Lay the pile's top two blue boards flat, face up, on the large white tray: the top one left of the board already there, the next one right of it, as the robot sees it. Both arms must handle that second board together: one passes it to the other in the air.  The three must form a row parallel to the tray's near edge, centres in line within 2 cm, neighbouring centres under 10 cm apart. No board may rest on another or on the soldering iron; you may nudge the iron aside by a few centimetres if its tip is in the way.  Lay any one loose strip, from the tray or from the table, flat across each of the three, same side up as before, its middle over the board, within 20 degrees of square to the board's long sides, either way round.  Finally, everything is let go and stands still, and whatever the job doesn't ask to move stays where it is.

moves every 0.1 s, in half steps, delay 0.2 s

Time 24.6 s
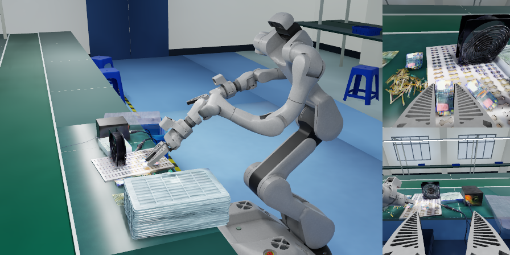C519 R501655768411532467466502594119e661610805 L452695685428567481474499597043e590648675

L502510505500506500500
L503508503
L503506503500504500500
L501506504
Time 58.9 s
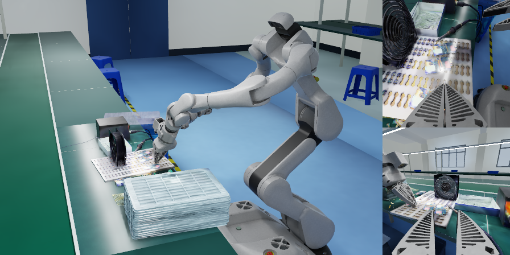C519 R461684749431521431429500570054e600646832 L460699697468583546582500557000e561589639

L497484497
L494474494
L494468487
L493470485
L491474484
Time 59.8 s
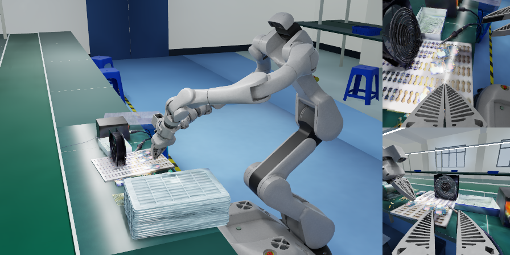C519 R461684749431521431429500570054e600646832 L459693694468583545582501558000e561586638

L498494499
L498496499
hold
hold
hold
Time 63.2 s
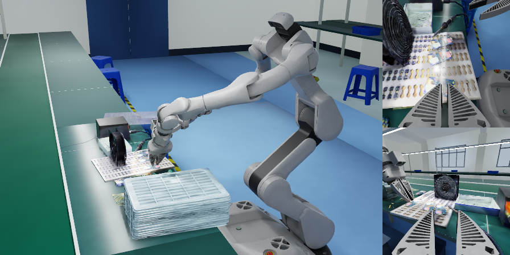C519 R461684749431521431429500570054e600646832 L460696686478583551592500538012e555587647

L521458484500498500535
L534438476502498501529
L553426464502498501516
L569426457
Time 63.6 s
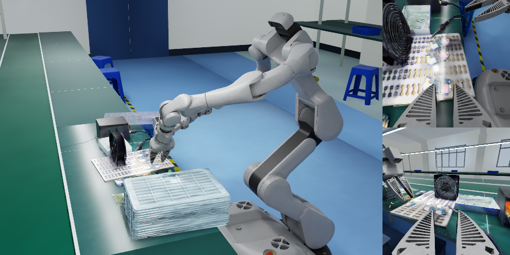C519 R461684749431521431429500570054e600646832 L464692685479583551593500538046e560584640

L561444460
L542464471
L530476481
L524480485
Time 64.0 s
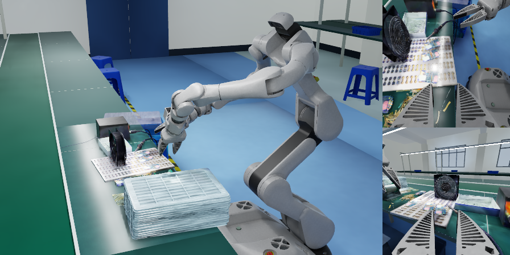C519 R461684749431521431429500570054e600646832 L476680679479583552593500538054e572577626

L521484488
L515488493
L513490494
L510490495
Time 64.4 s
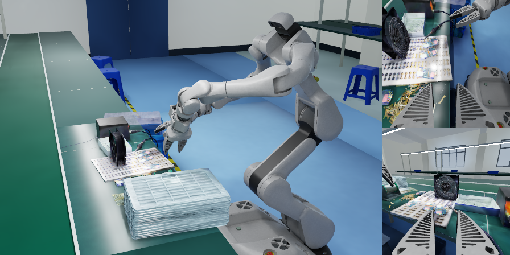C519 R461684749431521431429500570054e600646832 L481677676478583551593501538054e578575622

L508492496
L510492497
L510492497
L510492497
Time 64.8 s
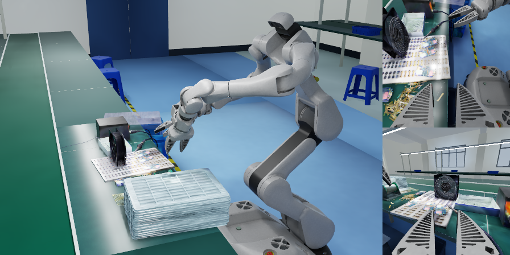C519 R461684749431521431429500570054e600646832 L483676675478583551592501538054e580574620

L504494499
L502496501
hold
L499496502
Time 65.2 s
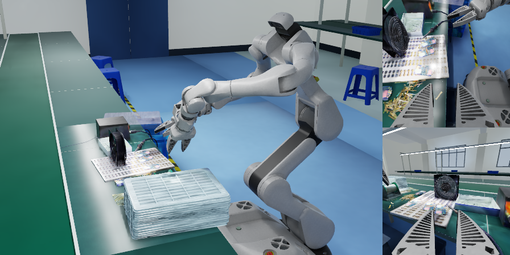C519 R461684749431521431429500570054e600646832 L484676674478583551592501538054e582574620

L499496502
L499496502
hold
hold
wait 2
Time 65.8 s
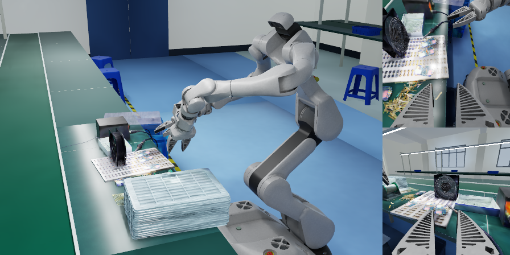C519 R461684749431521431429500570054e600646832 L484675674478583552592500538054e582574620

hold
hold
hold
hold
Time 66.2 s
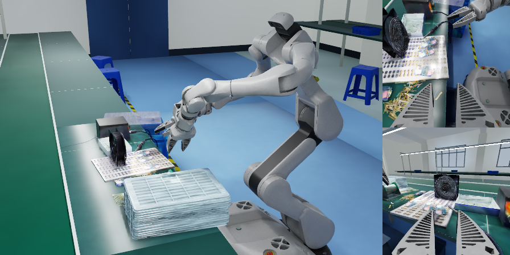C519 R461684749431521431429500570054e600646832 L484675674478583552592500538054e582574620

hold
hold
hold
hold
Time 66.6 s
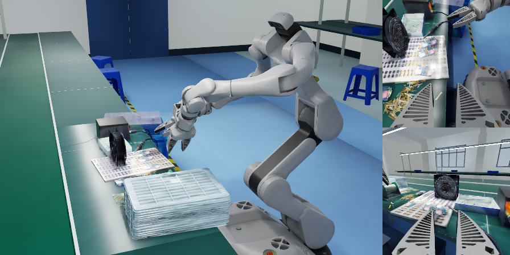C519 R461684749431521431429500570054e600646832 L484675674478583552592500538054e582574620

hold
hold
hold
hold
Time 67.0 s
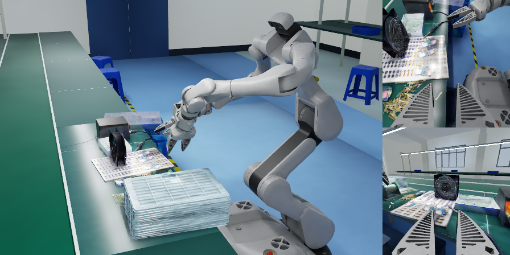C519 R461684749431521431429500570054e600646832 L484675674478583552592500538054e582574620

done
